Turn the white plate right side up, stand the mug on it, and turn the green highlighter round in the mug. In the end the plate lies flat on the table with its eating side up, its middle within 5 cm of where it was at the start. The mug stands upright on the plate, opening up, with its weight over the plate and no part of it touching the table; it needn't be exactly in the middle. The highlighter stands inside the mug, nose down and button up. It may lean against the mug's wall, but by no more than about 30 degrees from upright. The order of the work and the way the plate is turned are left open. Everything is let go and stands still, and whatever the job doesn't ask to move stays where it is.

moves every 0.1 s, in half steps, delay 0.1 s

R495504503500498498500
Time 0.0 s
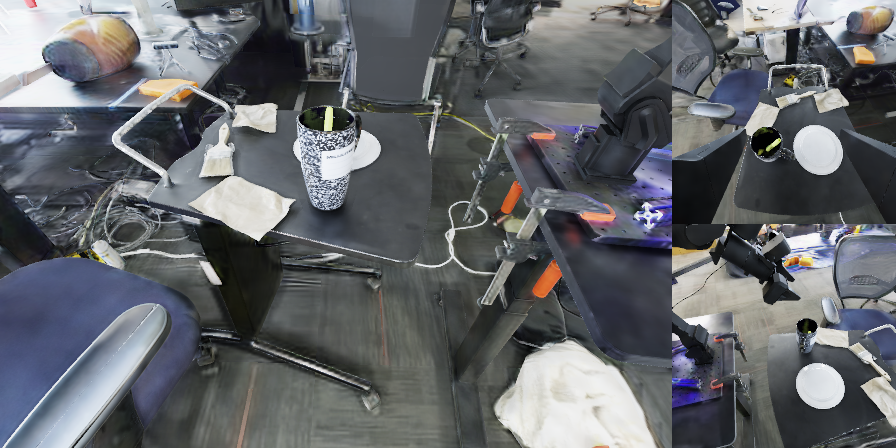C544 R512502373425564516520499598086

R484518509504494493500
R467536519507490485500
R455556529509482477500
R446574539510478474500
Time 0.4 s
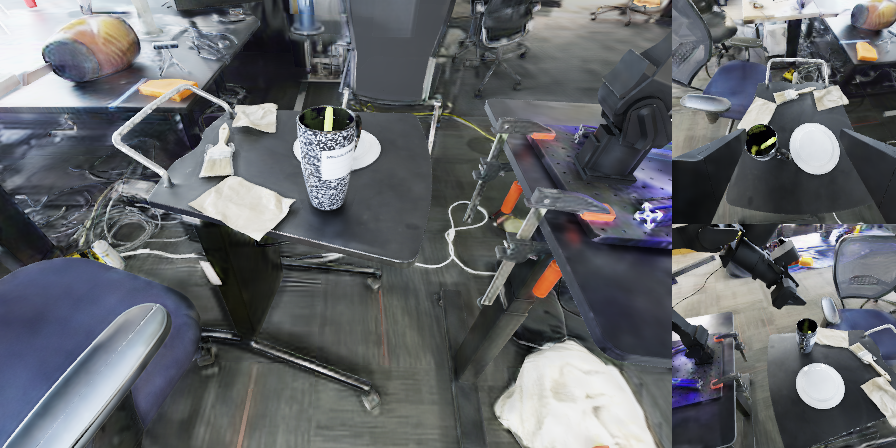C544 R507509378431570515514493599086

R442594551508474471500
R442610557507470469500
R449626563505468470500
R459634565502466472500
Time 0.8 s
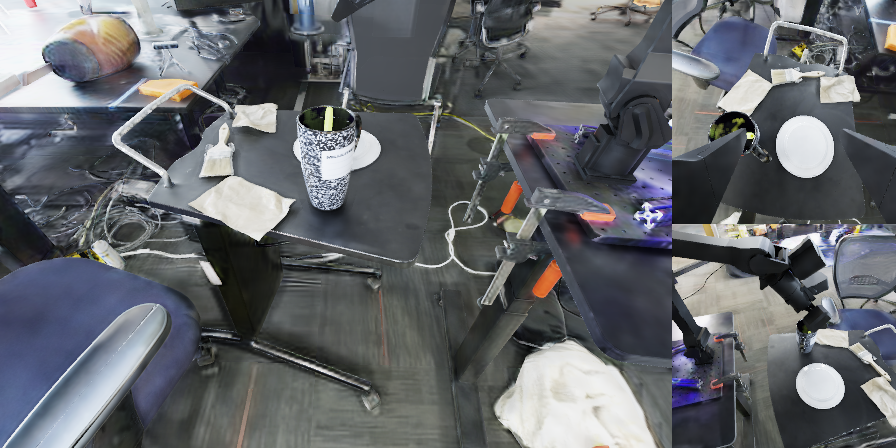C544 R496531389445584505492488599086

R469640565497466475500
R478640561495466478500
R490634553492468482500
R500620545490474488500
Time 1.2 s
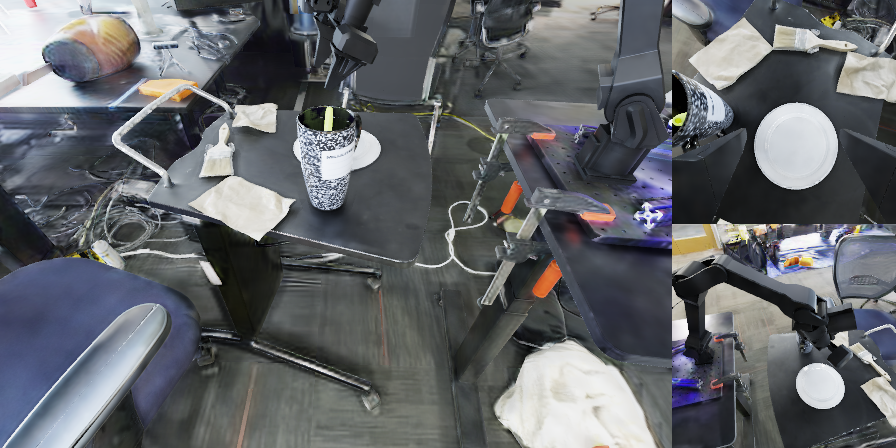C544 R492560401460591491469496595086

R505600534492478492500
R507576524493484494500
R503544513497490497500
R499516504
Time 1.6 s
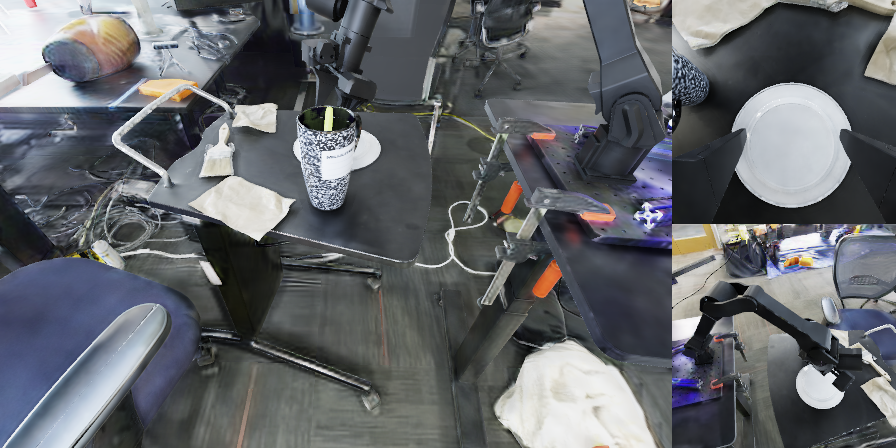C544 R494576406466592482458502591086

hold
hold
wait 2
R489506494
R480510489
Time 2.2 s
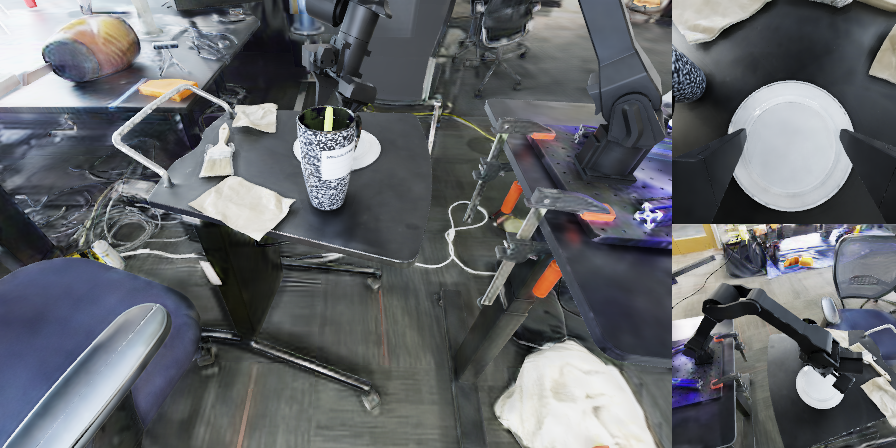C544 R493577406466592482457502590086

R476514487
R476512489
R475514490
R476514489
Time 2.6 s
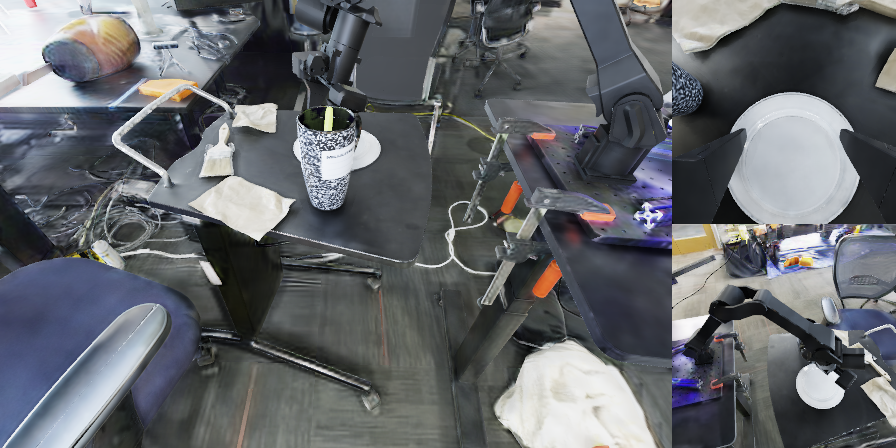C544 R488580403466592481457502590086

R479510491
R479510491
R478512489
R476512489
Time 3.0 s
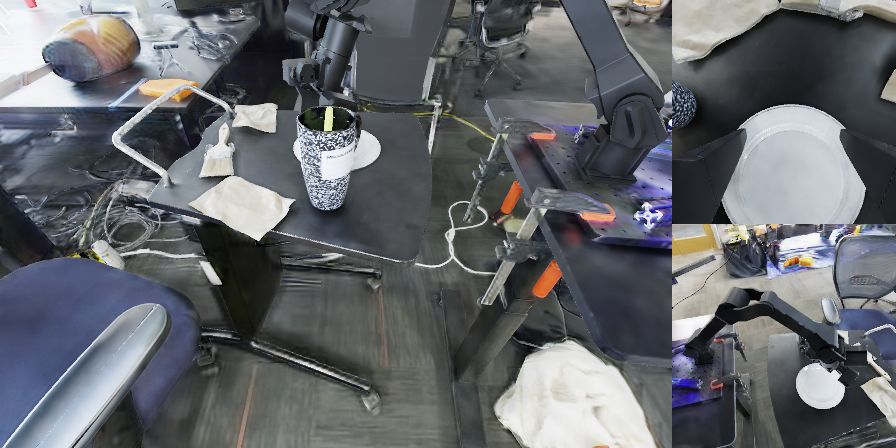C544 R484582401466592482457502590086

R476512489
R475512490
R477514491
R481510492
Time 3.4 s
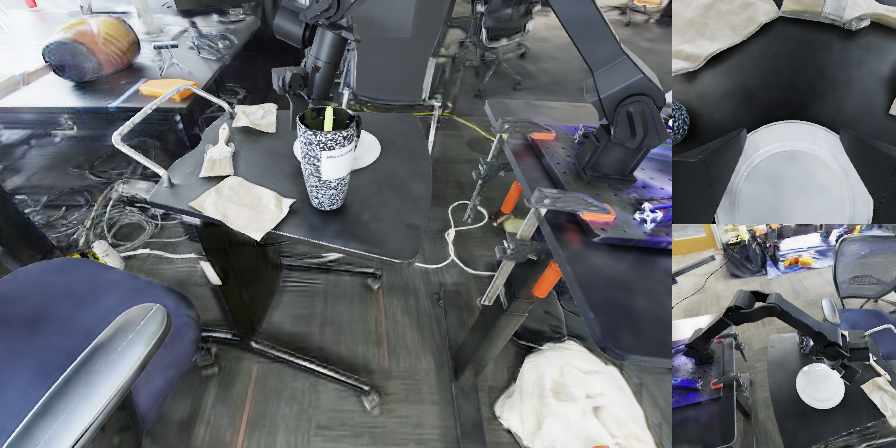C544 R480585399466592482457502590086

R487518493
R491524496
R493528496
R493528496
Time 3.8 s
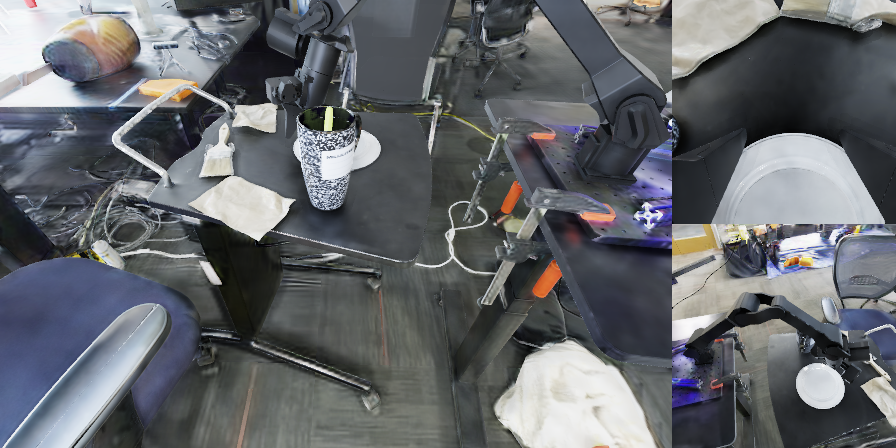C544 R478589398466592482457502590086

R494516499
R498510500
R502508502
R507508504
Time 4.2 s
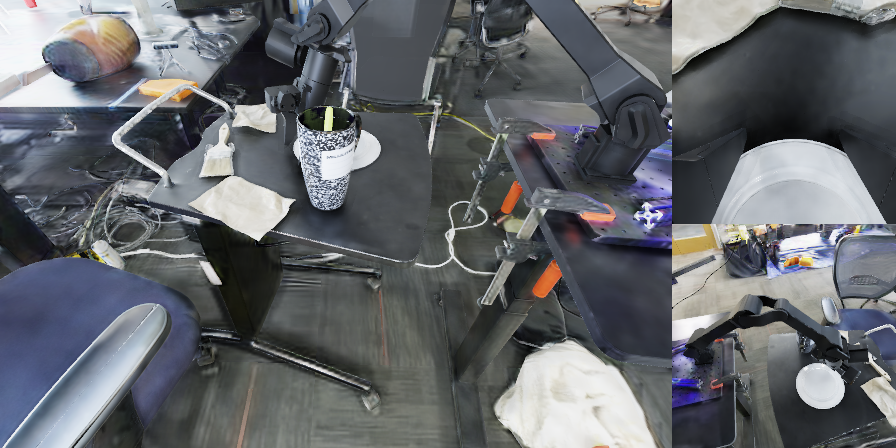C544 R477592397466592482457502590086

R511504505
R513502507
R515500507
R521500509
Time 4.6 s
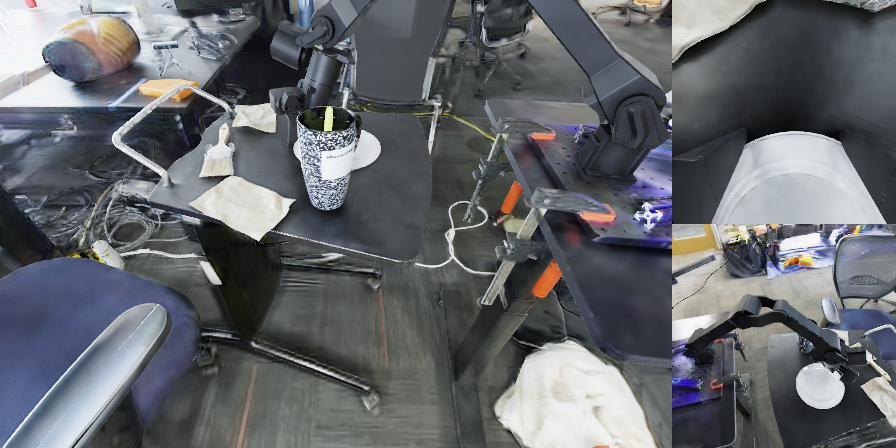C544 R479593398466592482458502591086

R526500512
R528500512
R528502514
R526500514
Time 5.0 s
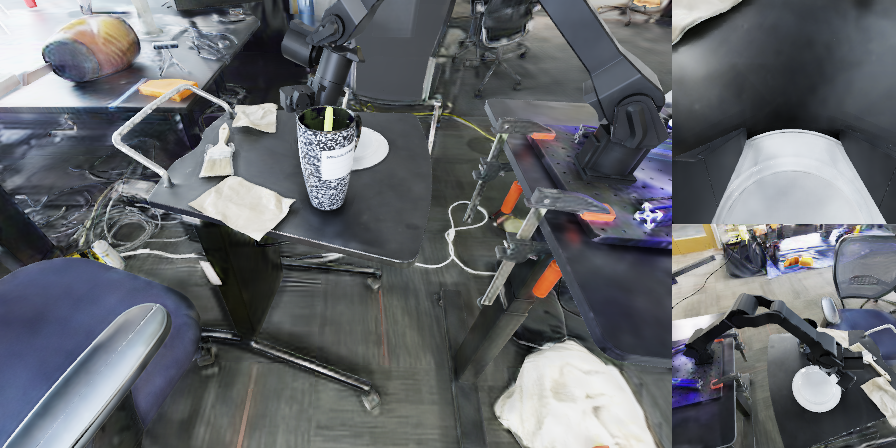C544 R484593401466592482458502591086

R526500514
R526500512
R526500512
R526500512
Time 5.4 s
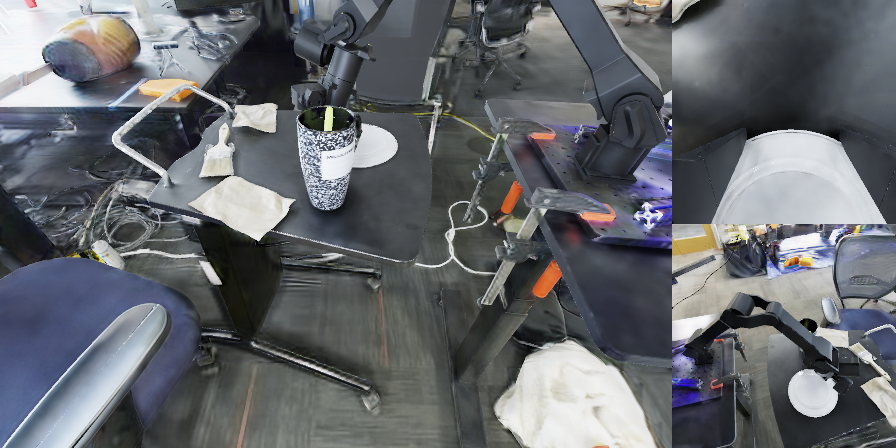C544 R489593404466592482458502591086

R528500512
R526500512
R528500512
R528500512
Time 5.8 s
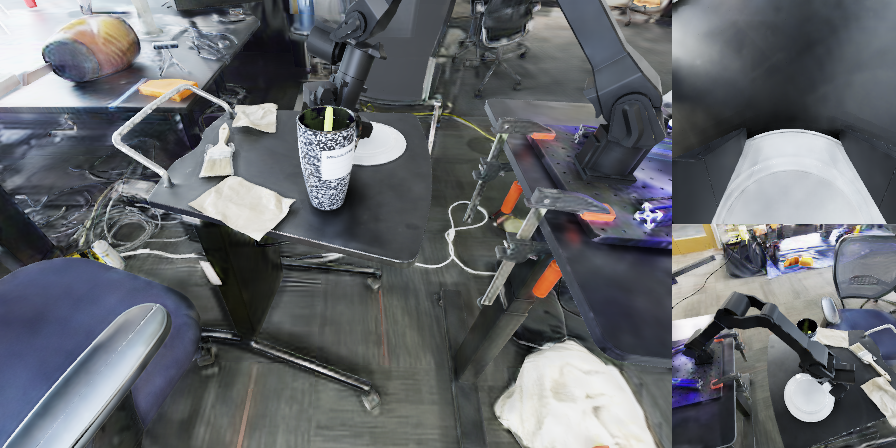C544 R495593406466592482458502591086

R526500512
R524500511
R526500512
R528502512
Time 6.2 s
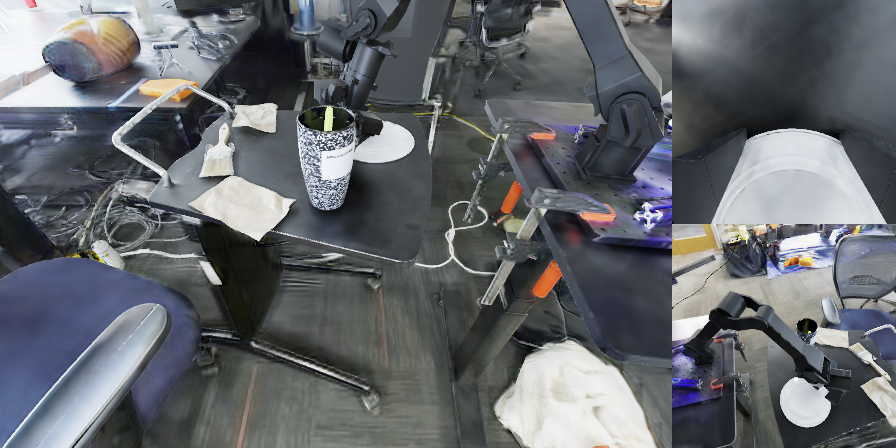C544 R500593408466592482458503591086

R528500514
R528500514
R528500512
R526500510
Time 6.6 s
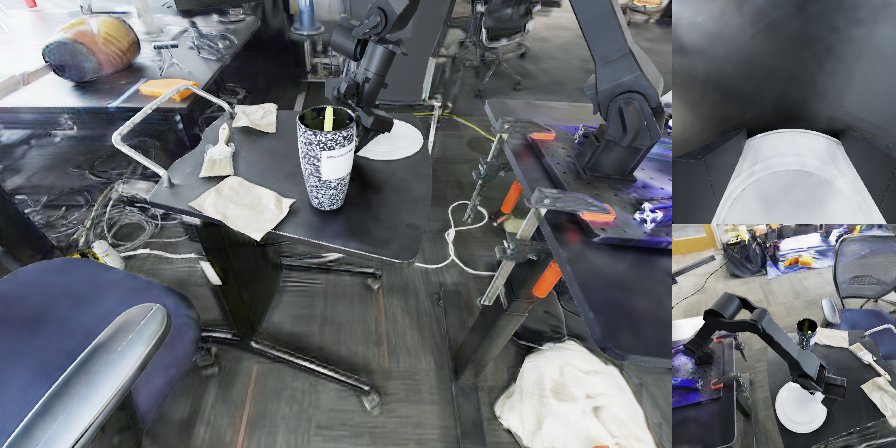C544 R505593411466592481458502591086

R526500512
R526500512
R526500514
R526500514
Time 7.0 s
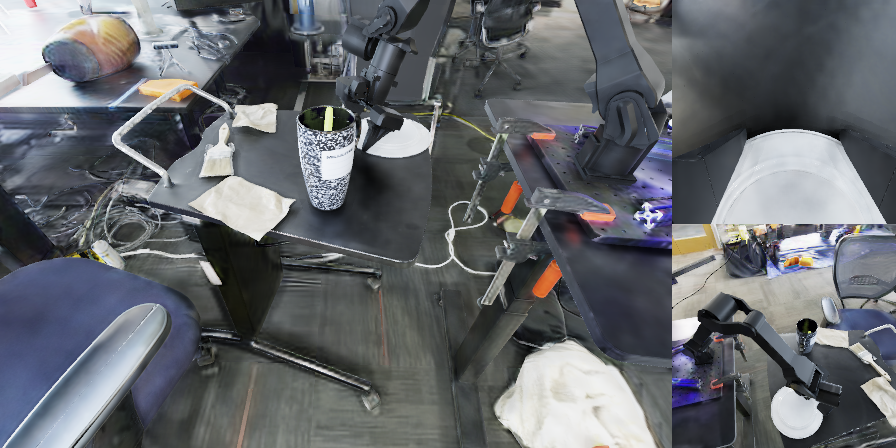C544 R510593414466592481458502591086

R526500510
R523500509
R518500510
R517500508
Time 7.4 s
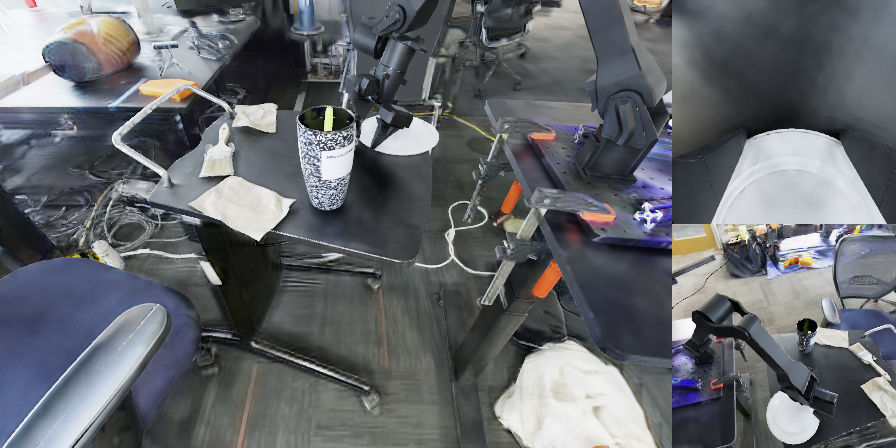C544 R514593416466592481457502590086

R517500506
R513500505
R509488504
R506476501
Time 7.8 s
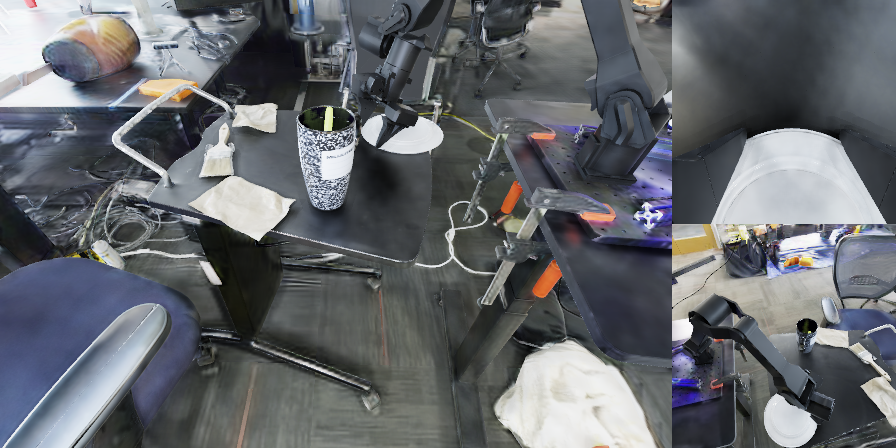C544 R517592417466592481458502590086

R504470501
R503470503
R504474501
R502486500
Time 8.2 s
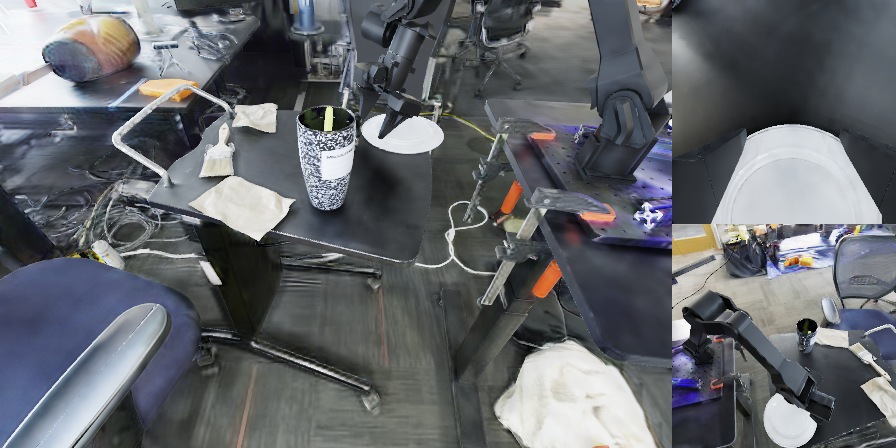C544 R518586417466592481458503591086

R500494502
hold
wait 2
R514500511497510497500
R552498542486536491500
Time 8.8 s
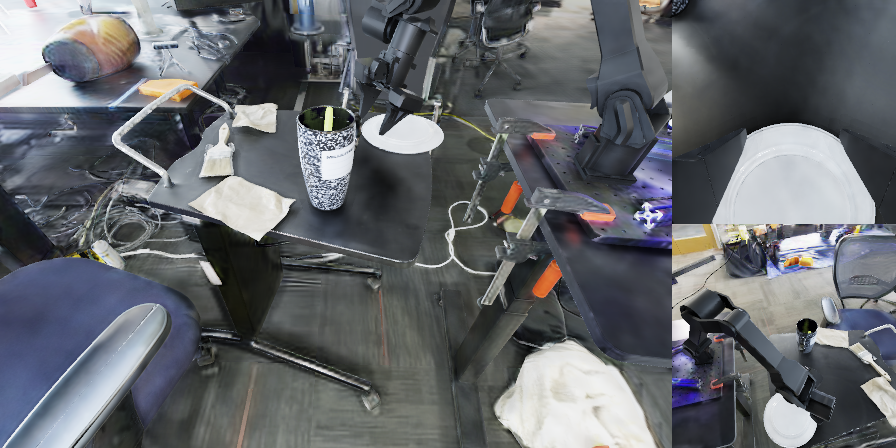C544 R518586418466592481458503591086

R599494573470568485500
R632490587461590481500
R643490577457594482500
R628490559462582486500
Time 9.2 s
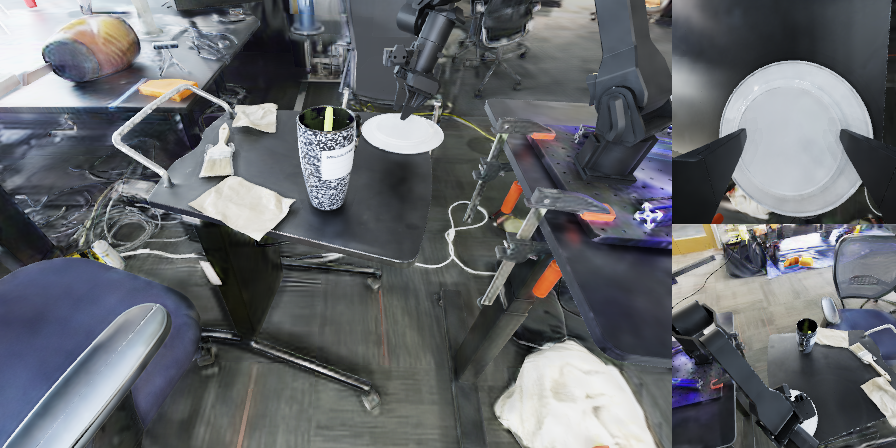C544 R542584433466591479514527595086

R585492533475554490500
R534496512491522496500
R504500501
hold
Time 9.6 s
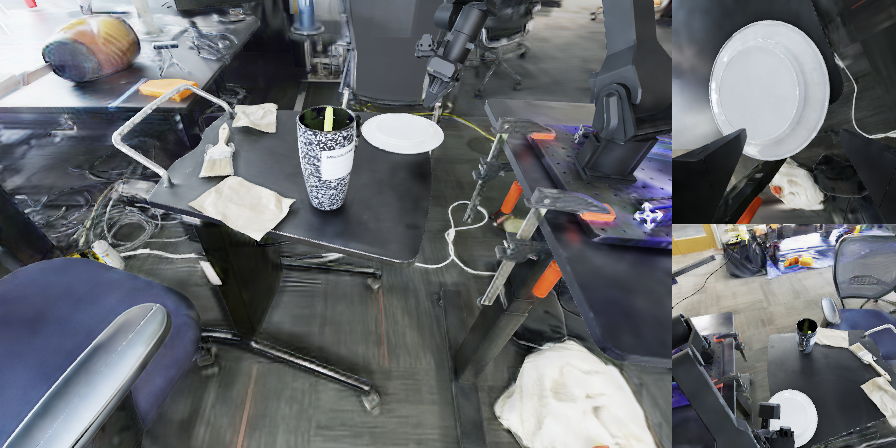C544 R553583438464591478537536586086

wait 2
R500500498485532493500
R500500498472564486500
R500500500465582480500
R500500500467580481500
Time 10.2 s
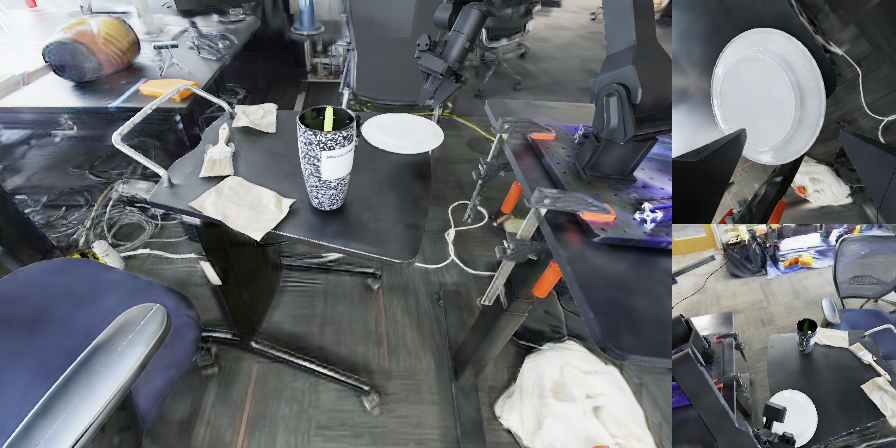C544 R553583437464590477567542562086

R500500500480548489500
R500500500495516497500
hold
hold
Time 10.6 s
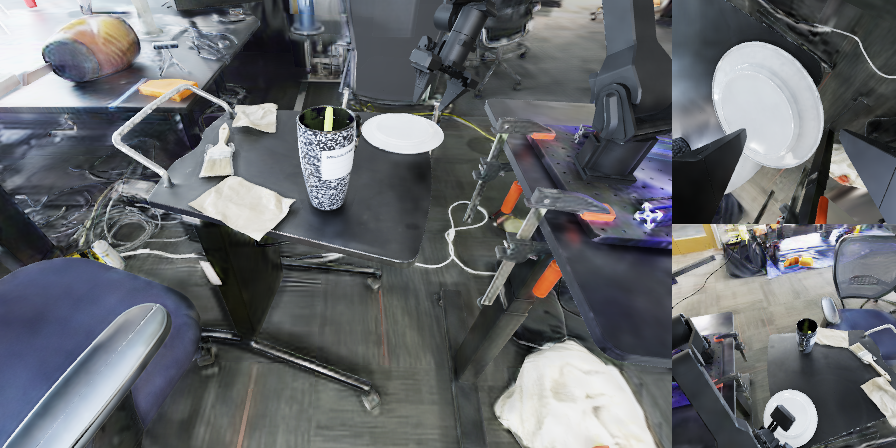C544 R553583437464590477580543543086

hold
hold
R497510497
R491522494
R490526492
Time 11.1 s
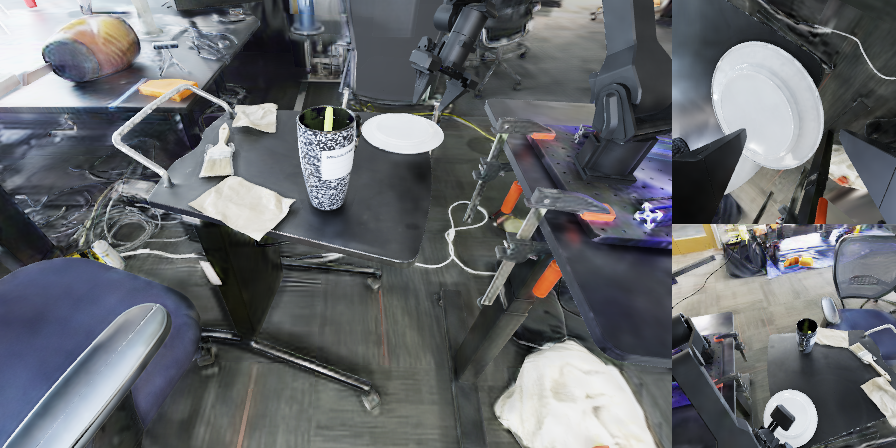C544 R552585437464590478580543543086

R488528491
R488526491
R488526491
R490522492
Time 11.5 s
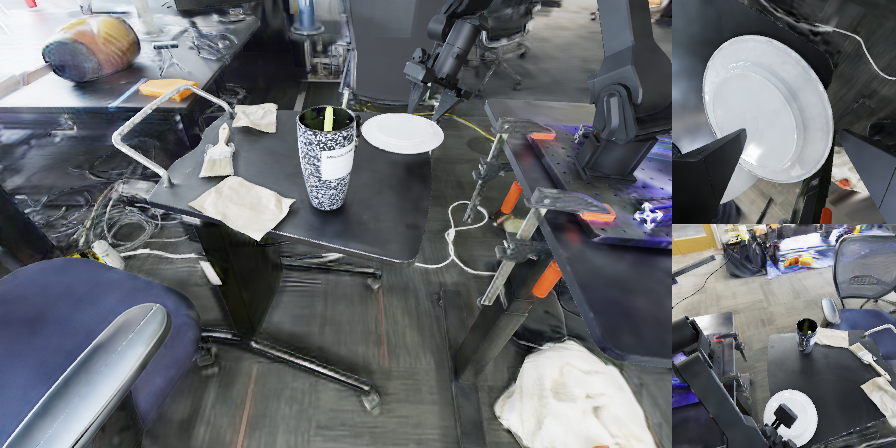C544 R550590435464591478580542543086

R491518494
R491514494
R489514494
R490514492
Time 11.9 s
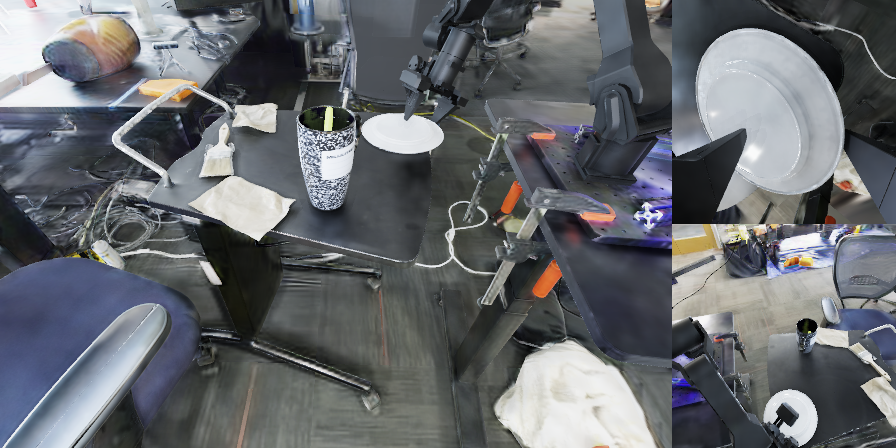C544 R548593434464591478580542543086

R491514494
R491512494
R492508498
R497504497
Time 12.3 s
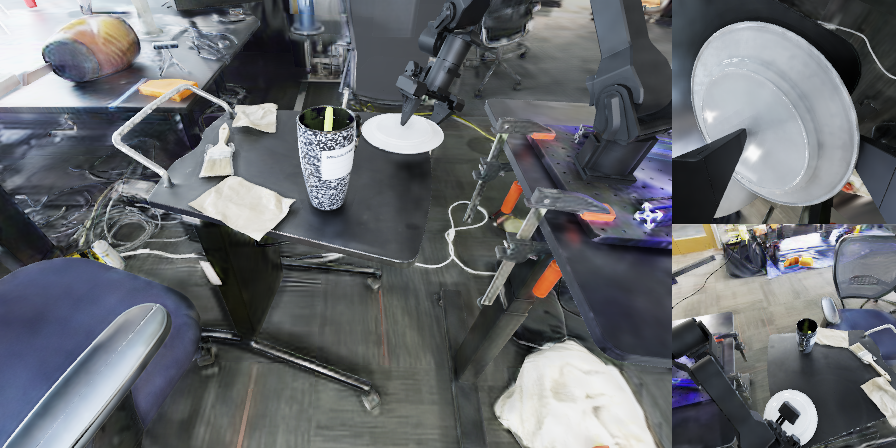C544 R546595432464591478580542543086

R500500500500500500460
R502500500500500500460
R500500500500500500460
R502506498499500496460
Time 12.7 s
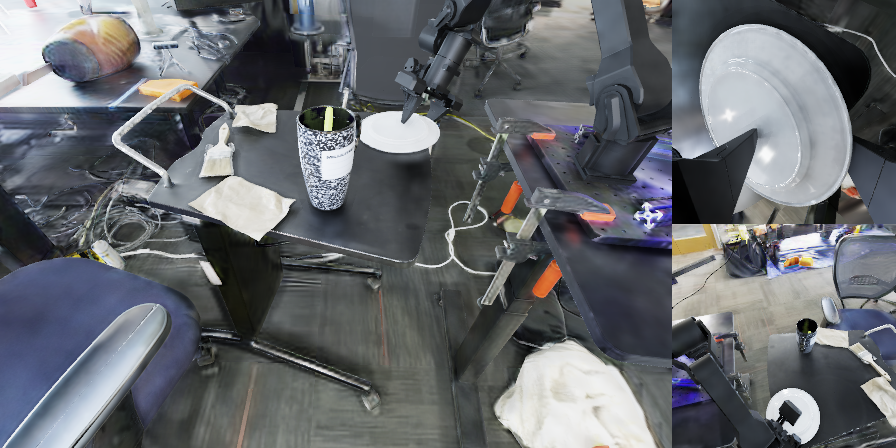C544 R545593433460589478578546543064

R504506499498500498460
R504506499500500498460
R504508499500500498460
R506502499
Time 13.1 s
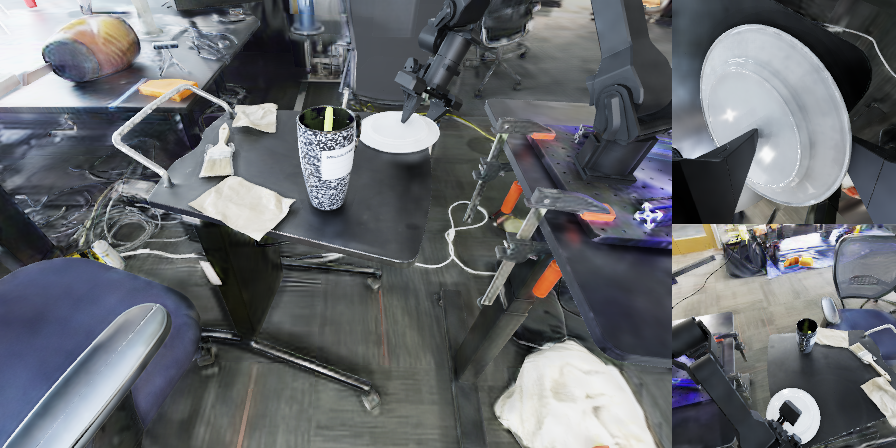C544 R545593433460589477578546543064

R508496500
R510494502
R510490502501500496460
R510490502501500496460
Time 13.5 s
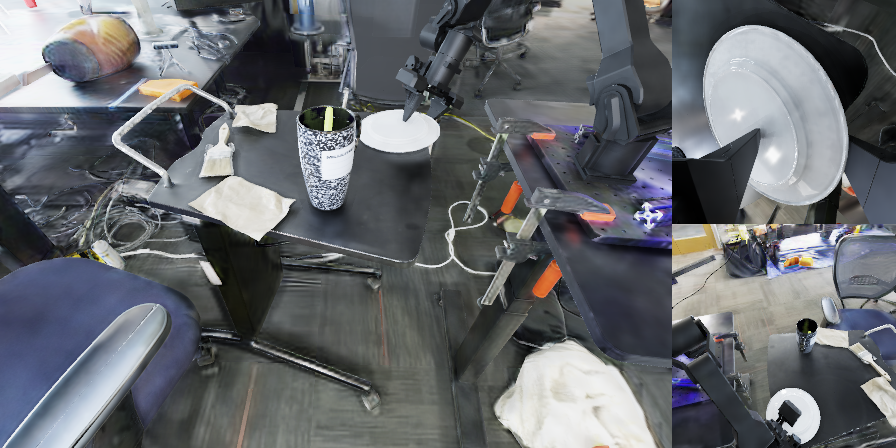C544 R545592433460589477578546542058

R512488503500500498460
R510486502500500498460
R510486502501500496460
R510484502501500496460
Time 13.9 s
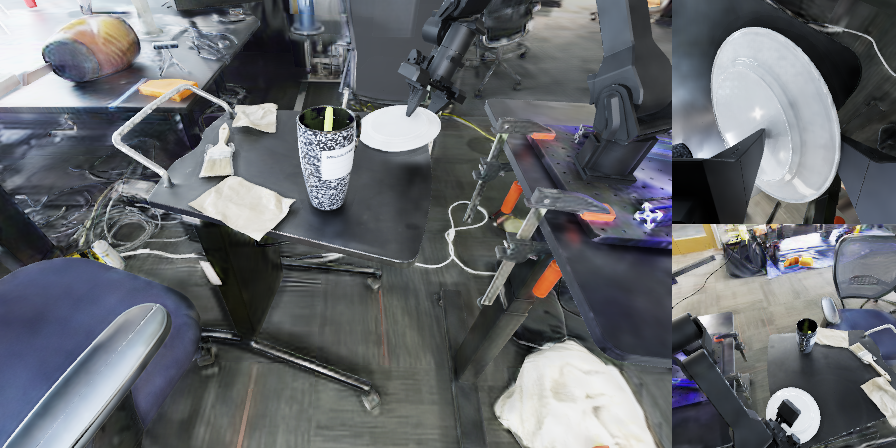C544 R546588433460589477578546542049

R508480502500500498460
R508476502500500498460
R506474499501500496460
R502474498501500496460
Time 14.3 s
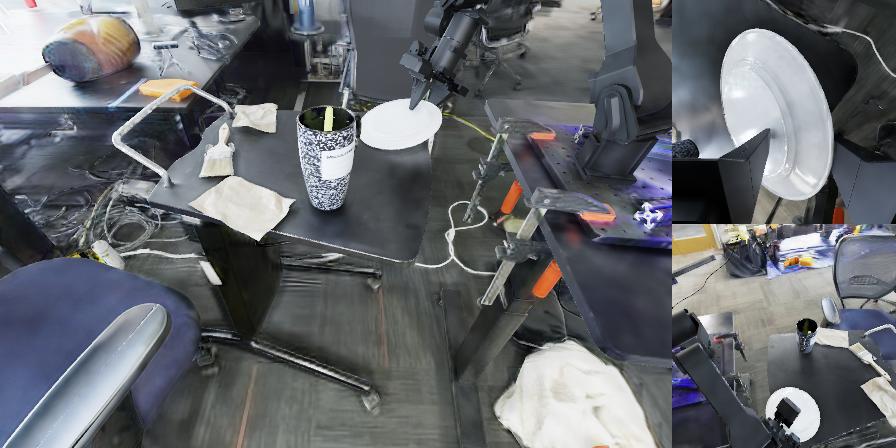C544 R546583433461589477578546542039

R504476499500500498462
R501476496500500498463
R499474496500500498465
R497472497500500498467
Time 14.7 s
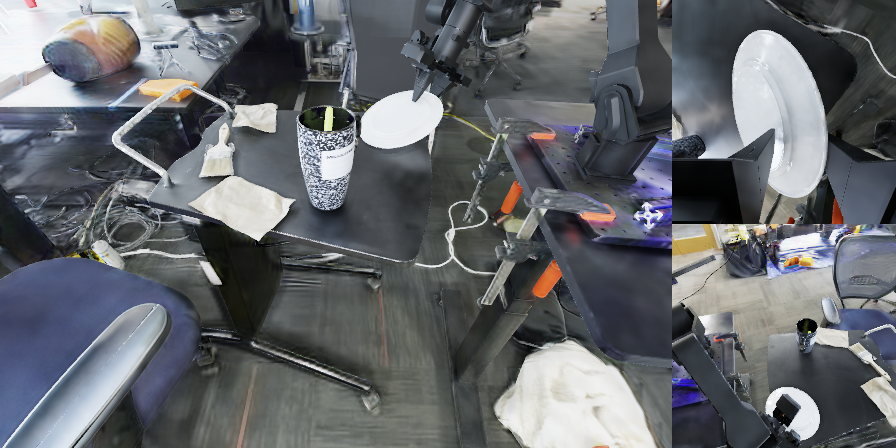C544 R546579432462589477578545543032

R499476496500500498469
R495476495500500498471
R493476494500500498473
R493476492500502498474
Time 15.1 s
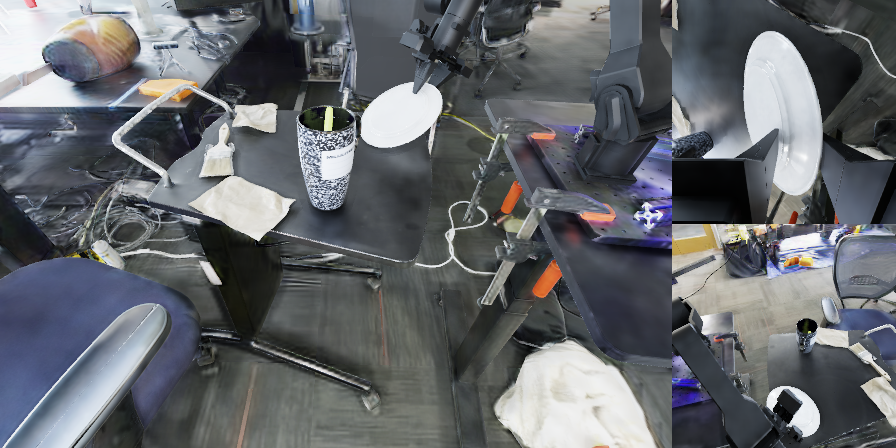C544 R545573431462590477579544543024

R493476492500500500476
R490476492500500500477
R490478492500500500479
R488476491500500500480
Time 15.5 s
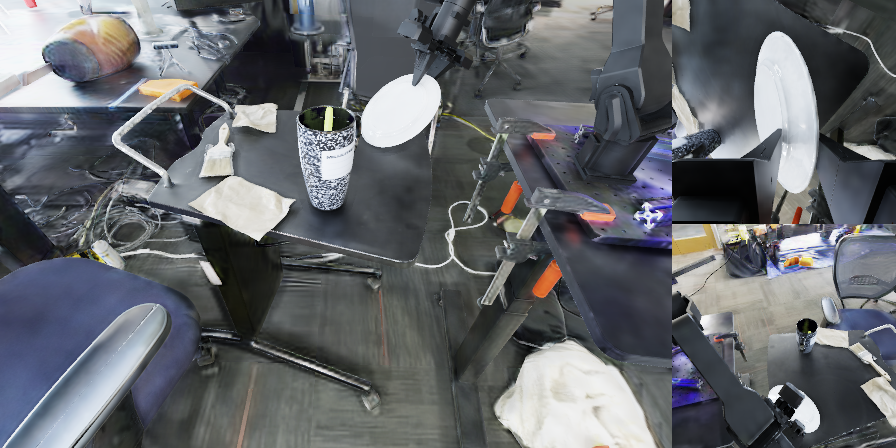C544 R543568430463590477579544543019

R488478491500500498481
R486478491500500498482
R484478488500500500483
R484478488500502500484
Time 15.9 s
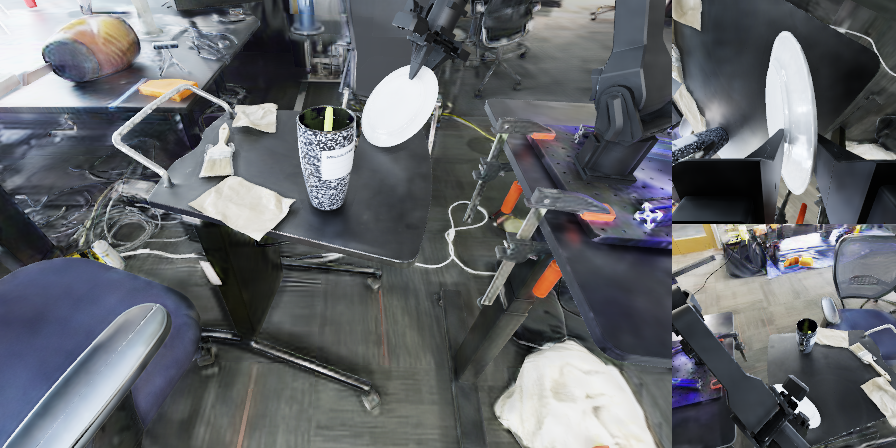C544 R540564428463590477579543543015

R486482491500502500485
R484482490500500500487
R484482488500500500488
R480482487500500500489
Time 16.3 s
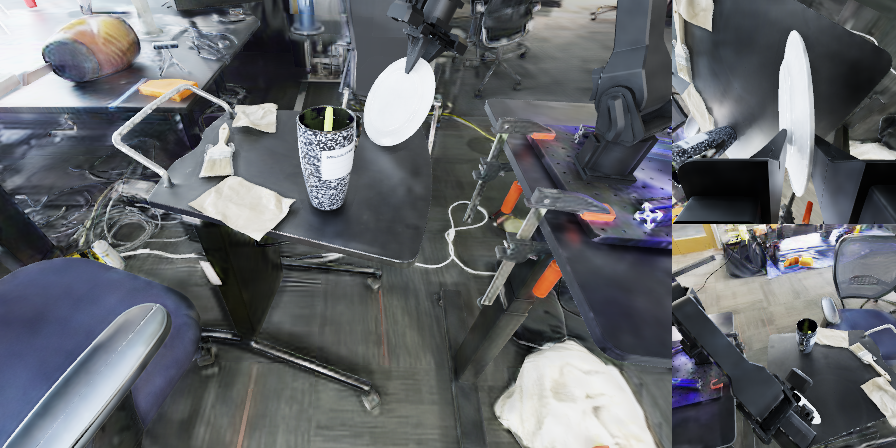C544 R536560425463590477579544543010

R484484488500502498490
R484488488500500500491
R486490489500500500493
R487490493500500500494
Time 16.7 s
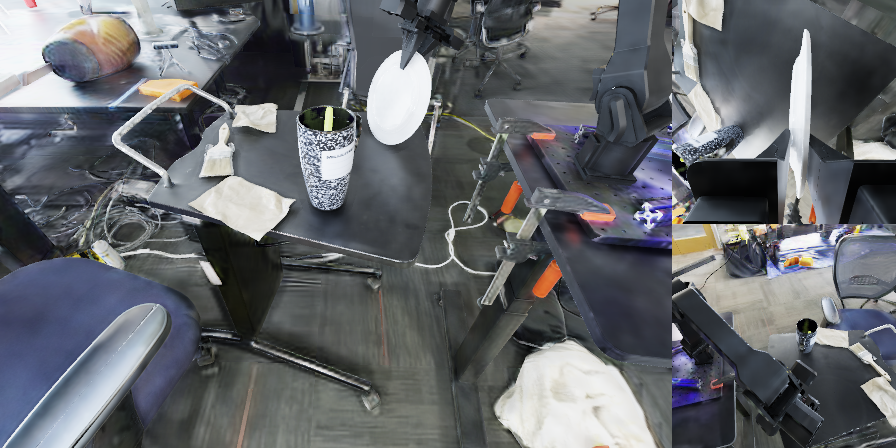C544 R532557423463590477579543543005

R488492491500502500495
R489492494500500500495
R490492492
R491492496
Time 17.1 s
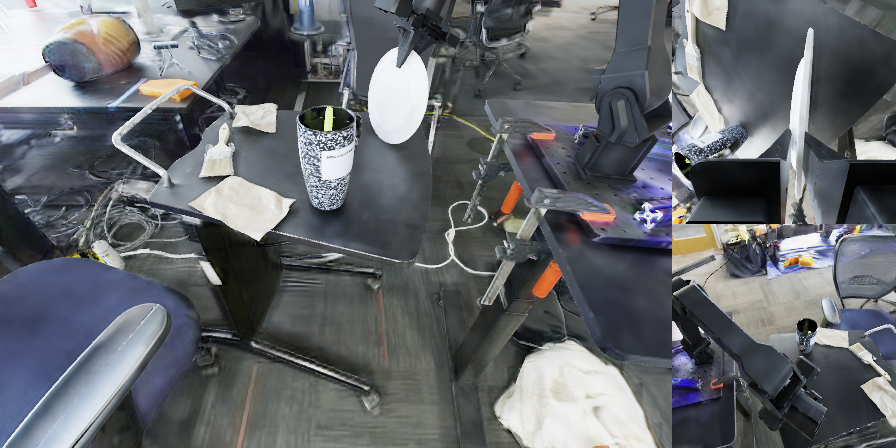C544 R530556421464590477580543543003

R491486494
R487476493
R485472493
R486472491
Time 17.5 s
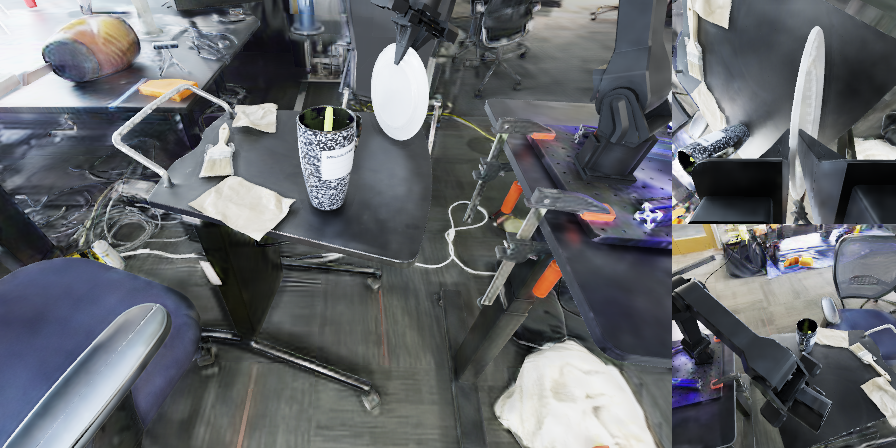C544 R529554420465591478580542543003

R493484496
R496492499
R498496500
hold
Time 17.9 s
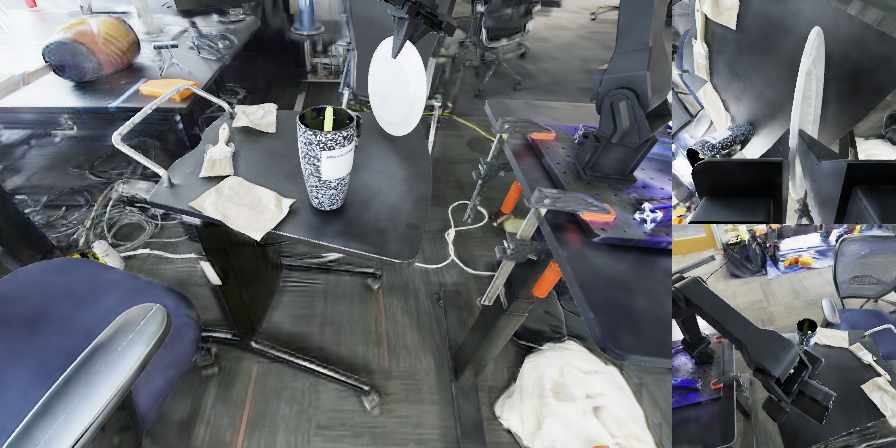C544 R527552419465591478580542543003

hold
R493498503509488506497
R487496503518474510497
R483498502522468513497
R483500502522468511497
R485500503522468511497
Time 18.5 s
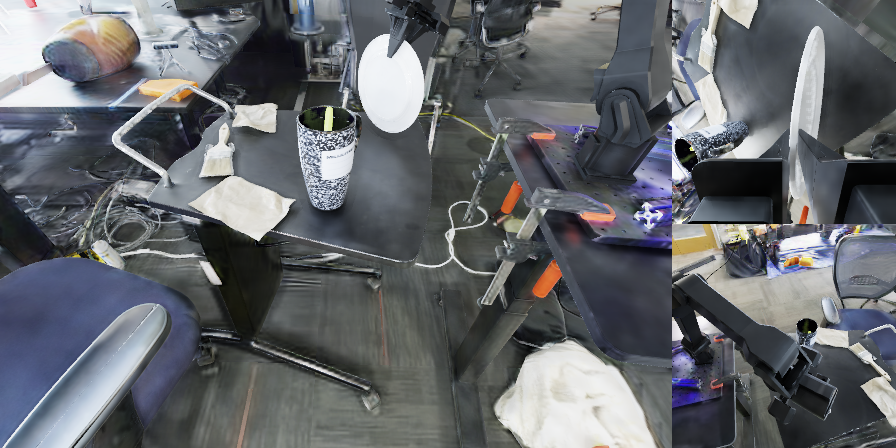C544 R524551420462591482567541562003

R485500503522468511497
R485500501522466511497
R486504499522468511497
R486504499524468511497
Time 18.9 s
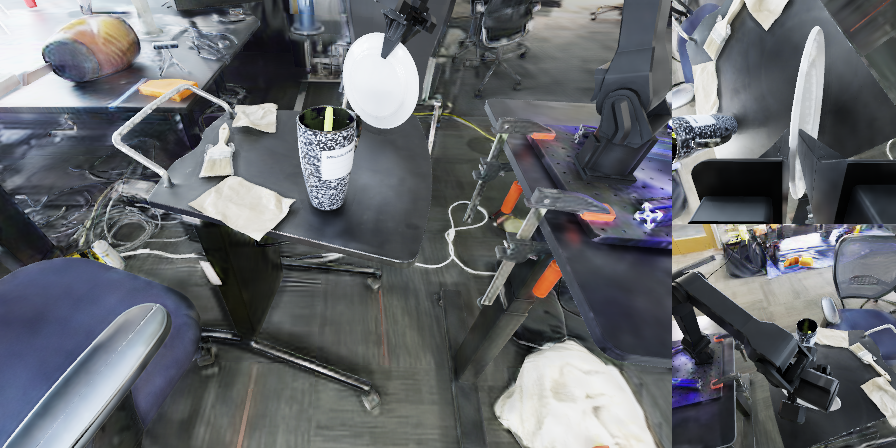C544 R521552420458590486547534581003

R488504499524468511497
R488504499523468509497
R486506499523468509497
R486506497525468510497
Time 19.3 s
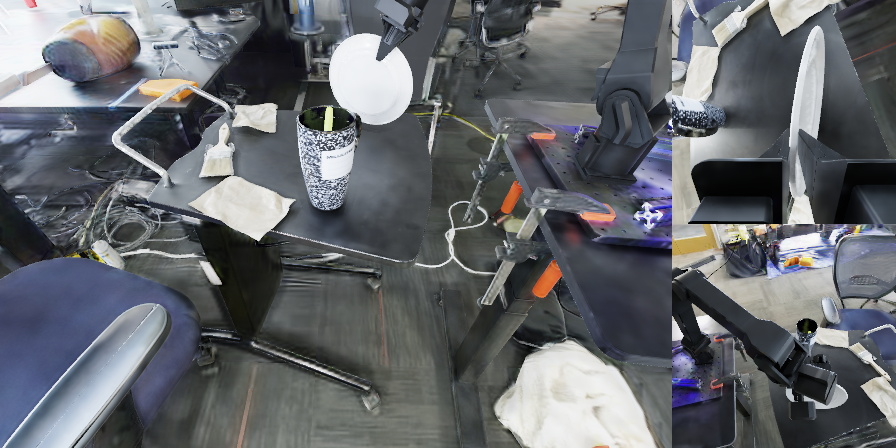C544 R519553420455589490529525593003

R489508495525468510497
R491510496525468510497
R489512495525468508497
R489510494527468508497
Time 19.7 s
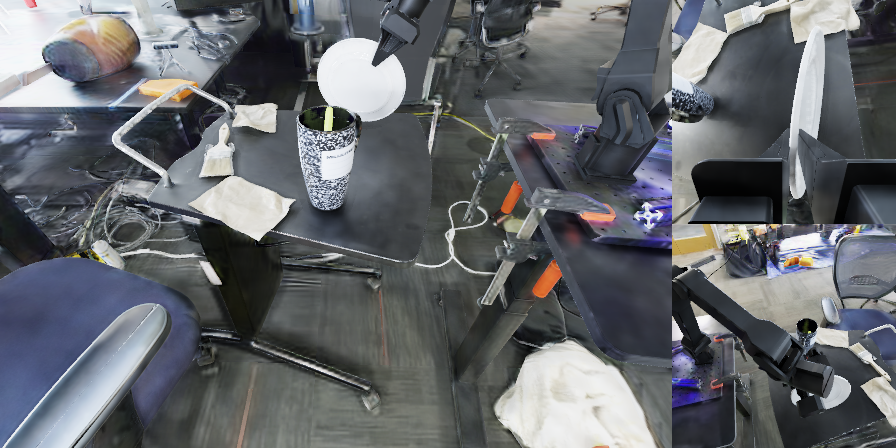C544 R517555419451587495503508600003

R489510494527470508497
R491514494525470508497
R493516494525470508497
R492518490527468508497
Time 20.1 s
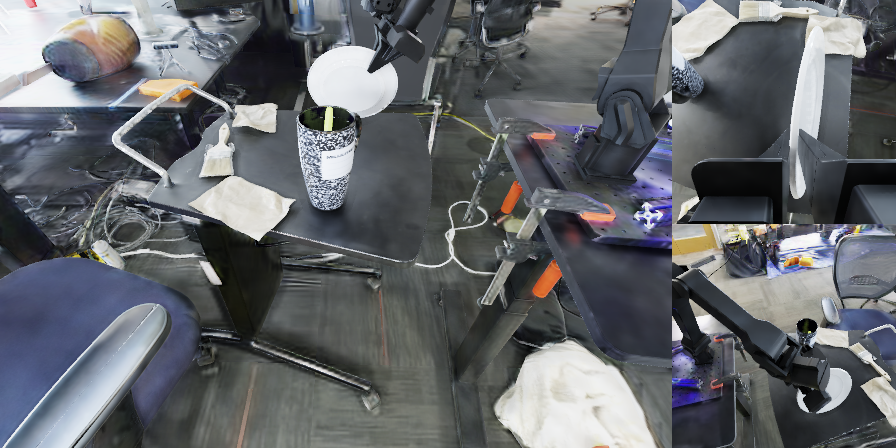C544 R515558418447585499481490598003

R492518492527470508497
R492520490527470508497
R494520490527470506497
R496522489527470506497
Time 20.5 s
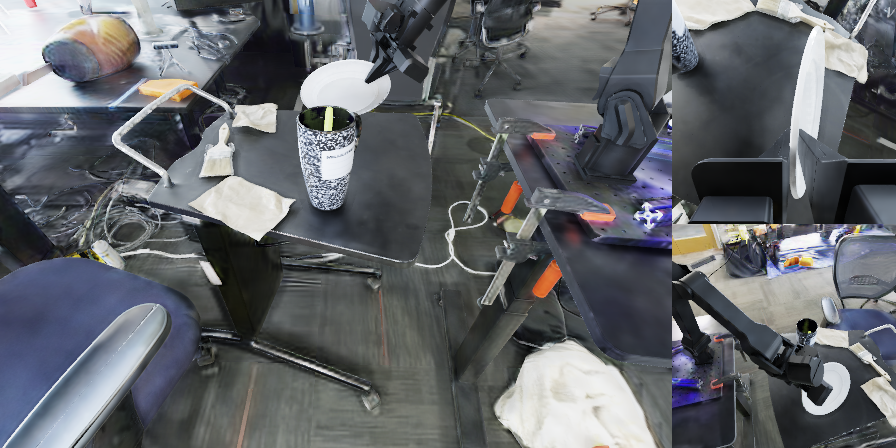C544 R513562416443582502462471588003

R496522489527470506497
R497526487529472506497
R495524487529472506497
R497514493518482504497
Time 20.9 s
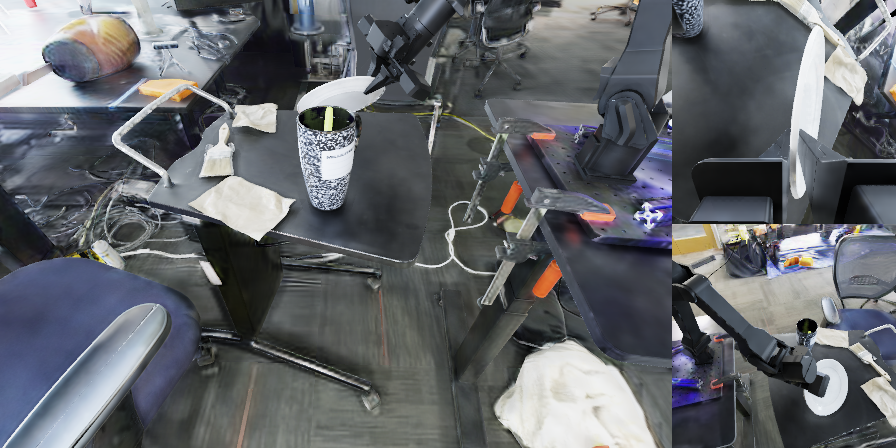C544 R512567413438578506448454572003

R497514493518482504497
R498520491523478505497
R498516491518484504497
R498514491516484501497
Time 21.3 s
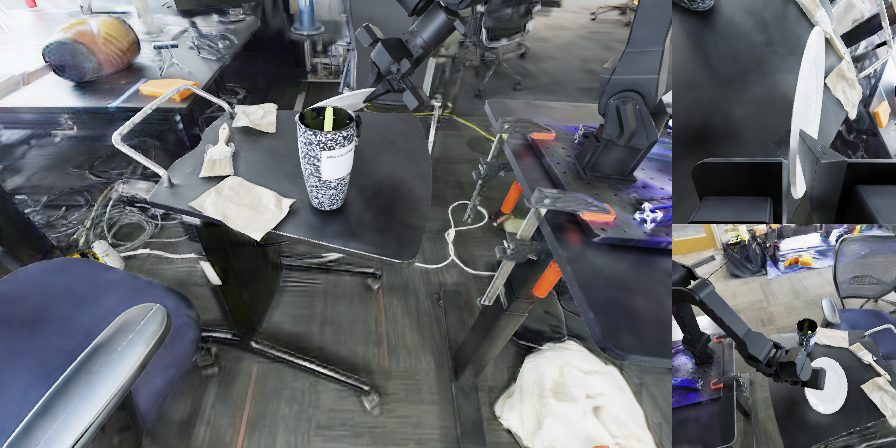C544 R512570411435576507440443557003

R498518489520482502497
R501524488522480503497
R500524490522480503497
R500520490520482504497
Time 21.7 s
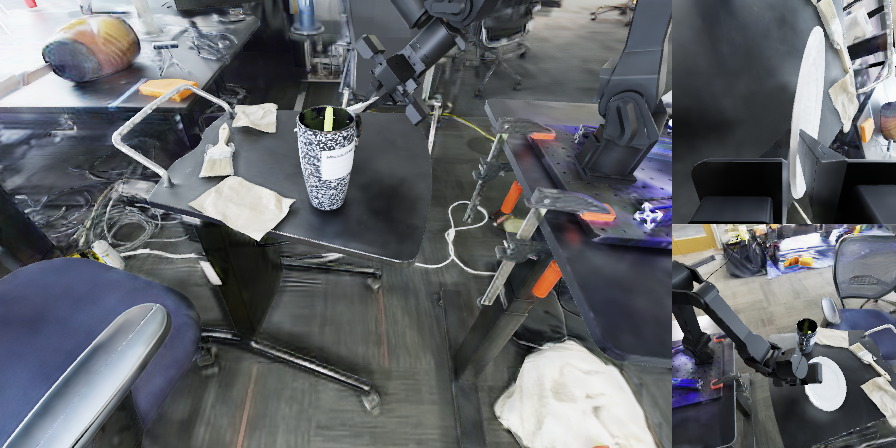C544 R512574409433574509435436542003

R500520490520484504497
R500520490522482503497
R500522490520482502497
R500520490520482502497
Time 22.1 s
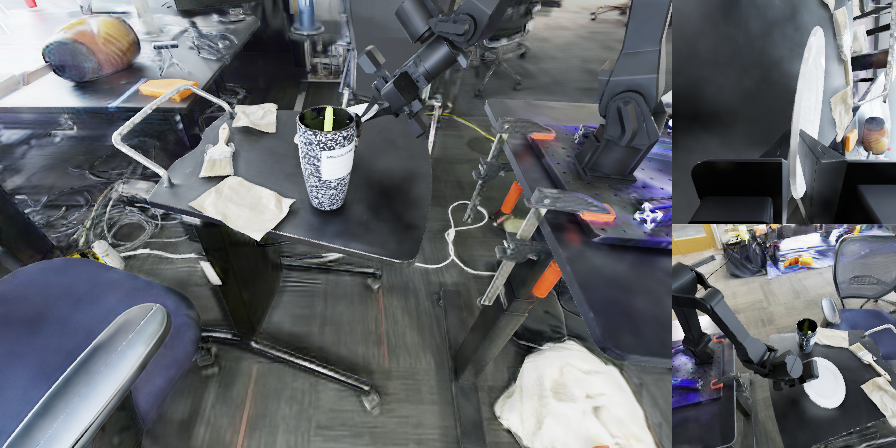C544 R512578407430571511433430524003

R502520490520484504497
R501512494514490503514
R500504498504496501511
R494494501500500500528
